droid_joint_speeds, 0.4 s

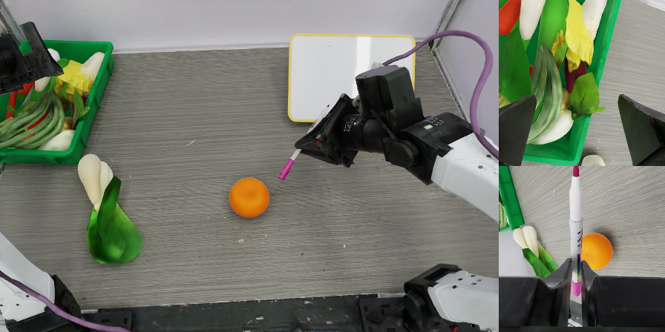R joints 24 65 48 -25 -8 59, 275 -120 176, 61 44 -65, -26 -67 -69, 9. L joints 19 103 84 -21 16 -6, 481 415 178, 79 -3 -62, 16 -95 25, 88. Camera -120 -3 723, 54 -2 -84, -5 -100 -1

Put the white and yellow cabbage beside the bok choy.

[-0.05, 0.00, -0.15, 0.33, 0.01, 0.41, 1.00, -0.03, 0.35, 0.39, -0.04, 0.00, -0.06, 0.00]
